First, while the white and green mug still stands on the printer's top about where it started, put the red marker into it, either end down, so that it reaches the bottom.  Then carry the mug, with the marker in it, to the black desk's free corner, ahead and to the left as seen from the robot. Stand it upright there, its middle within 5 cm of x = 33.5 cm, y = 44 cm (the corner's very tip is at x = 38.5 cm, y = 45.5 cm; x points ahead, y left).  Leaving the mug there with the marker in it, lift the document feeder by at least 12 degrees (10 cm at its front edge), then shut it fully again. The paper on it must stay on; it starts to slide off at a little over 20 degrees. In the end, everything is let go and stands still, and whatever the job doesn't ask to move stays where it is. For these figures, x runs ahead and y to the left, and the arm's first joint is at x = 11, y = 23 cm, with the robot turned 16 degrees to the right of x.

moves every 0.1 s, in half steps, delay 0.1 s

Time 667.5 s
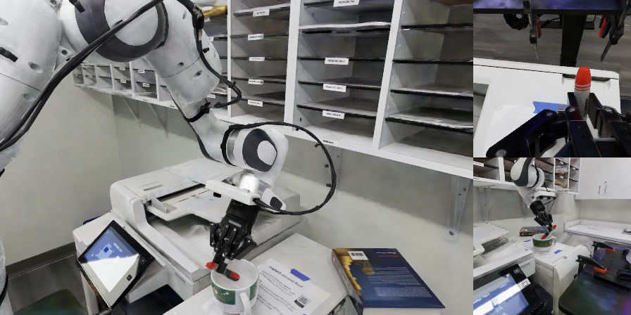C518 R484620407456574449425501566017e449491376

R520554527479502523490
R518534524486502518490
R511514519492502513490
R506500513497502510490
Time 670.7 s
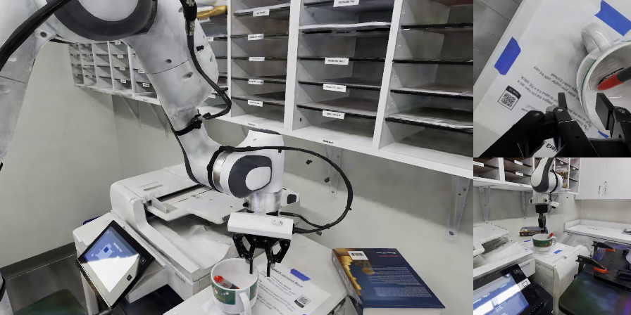C518 R510629416498600494403499523038e448482364

R485486496510494497500
R482482501507496495500
R482482501507496495500
R484482500508496497500
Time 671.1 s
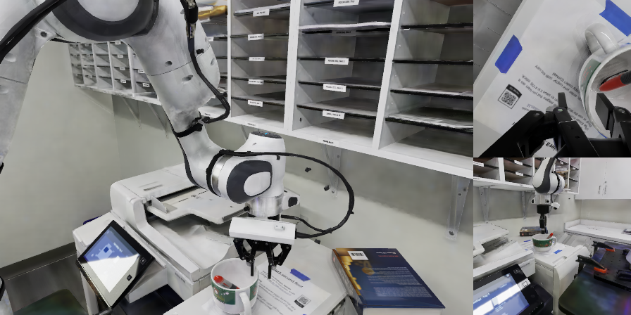C518 R510629416499600497402499521038e448482363

R483486494
R487490494
R493496493
R497500496
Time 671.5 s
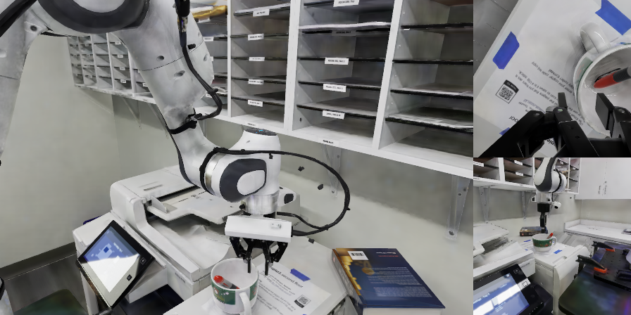C518 R508627416500600500402500520038e447480362

hold
R503504504
R503504504
R505504503
R505504503
R505504503
R505504503
R505504503
R505504503
R503524504
R503544504
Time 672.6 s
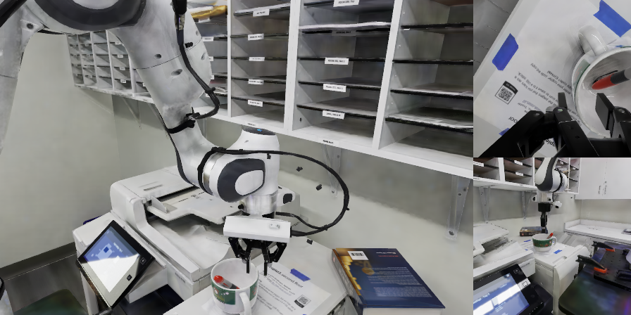C518 R508627415500600500402500520038e446480361

R503556504
R503560504
R503548504
R505534503
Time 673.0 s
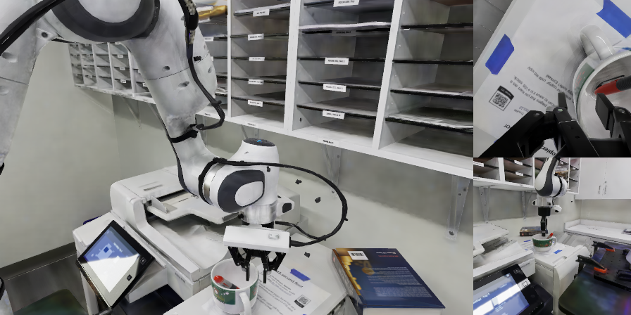C518 R507633415499600500402499520038e449482363

R505516503500500498490
R505506503500500498490
R504500501498500498493
hold
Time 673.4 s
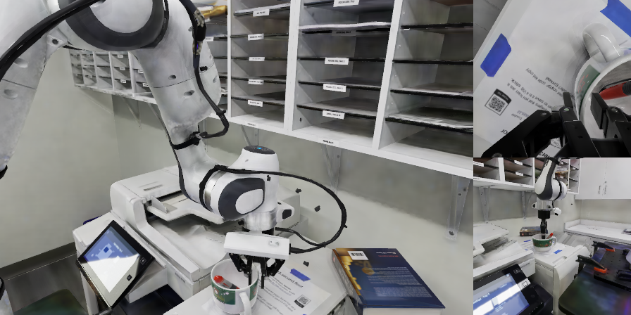C518 R508637416499600501402499520027e451485365

hold
hold
hold
hold
hold
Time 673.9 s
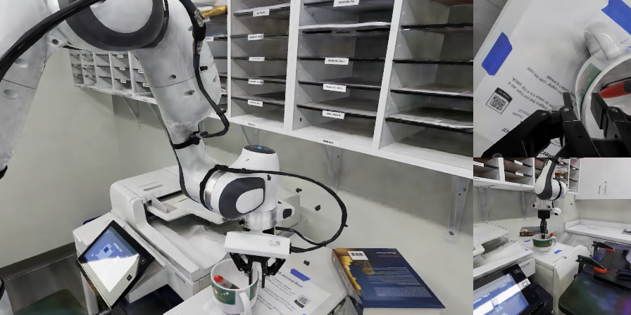C518 R508637416500600501402500520027e451485365

hold
R500502498498502500473
R500502498500502500473
R500500498500502500476
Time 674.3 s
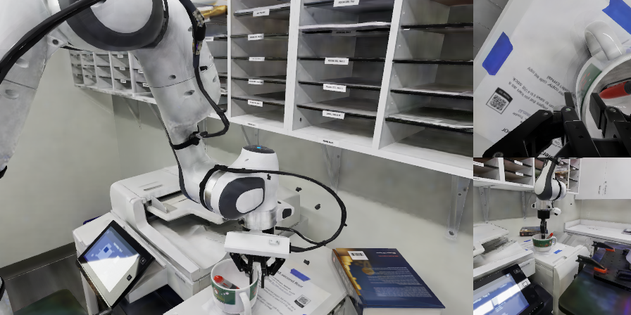C518 R508637416500600500402500519020e451485366

R500500498500502500486
R500500500500502500493
R500500500500500500493
R496474499501500504493
R490450499501498510493
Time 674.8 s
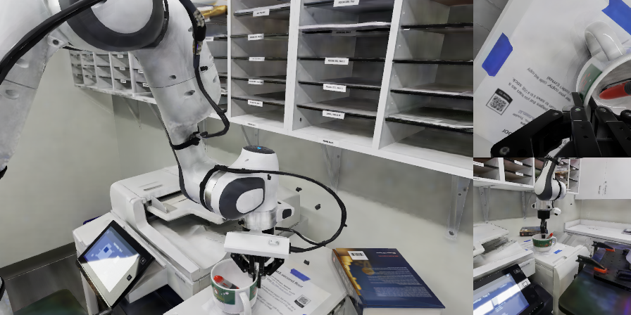C518 R508637416500600500402500520008e451484366

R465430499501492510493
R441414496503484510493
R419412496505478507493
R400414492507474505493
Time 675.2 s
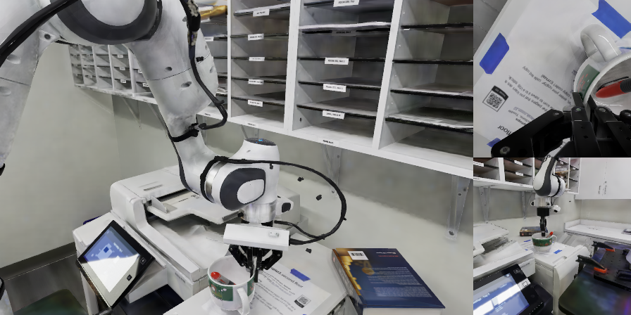C518 R505632416497600498402497517007e448482363

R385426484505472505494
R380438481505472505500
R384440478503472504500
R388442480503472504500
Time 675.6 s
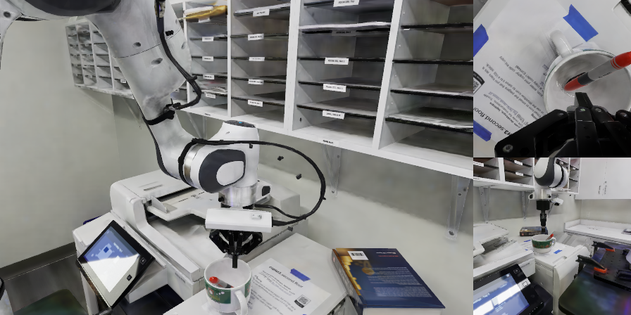C518 R492623417496600499400496505000e440475358

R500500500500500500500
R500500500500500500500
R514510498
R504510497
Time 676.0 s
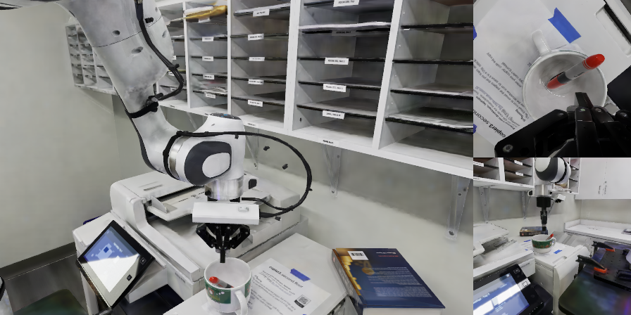C518 R487620417496600498400496502000e435472355

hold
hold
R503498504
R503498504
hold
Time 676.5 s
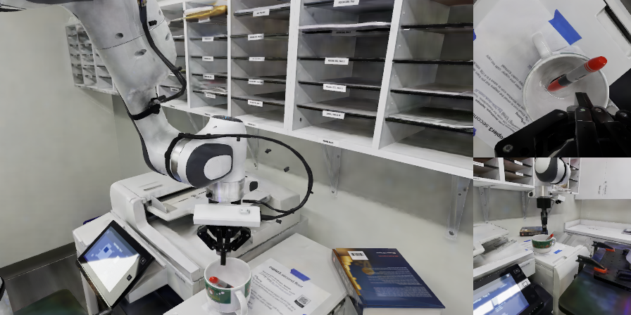C518 R487621416496600498400496502000e436473356

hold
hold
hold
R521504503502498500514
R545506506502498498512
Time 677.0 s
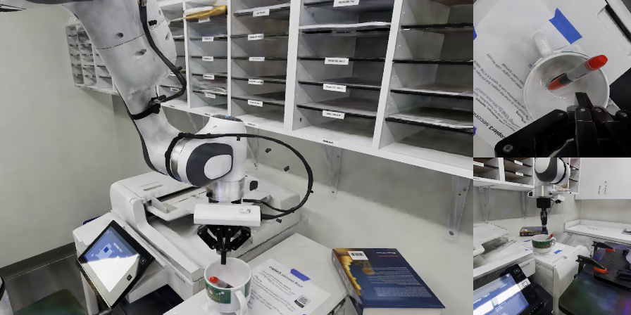C518 R487620417496600498400496502002e436473356

R566510509503500495522
R578514509503500495513
R578522509503500495523
R578528511503500493515
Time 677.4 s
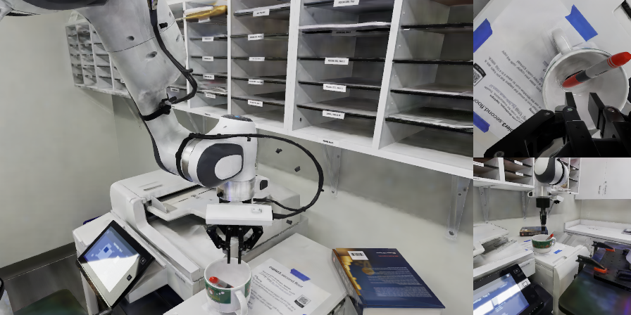C518 R495621418497600499400497501023e439474357

R558540510503498495512
R537548507501498496507
R519548505
R510542503
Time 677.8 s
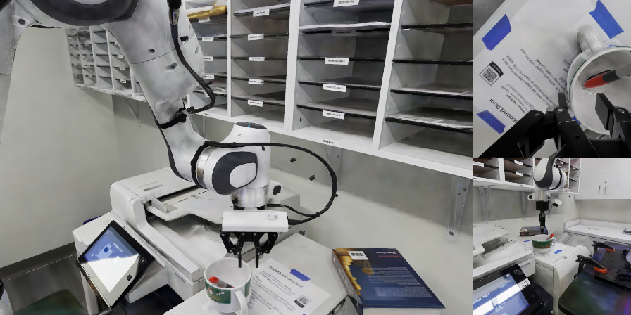C518 R503625418499600500400499501037e445478360

R508538503
R508536503
R508528501
R508526501
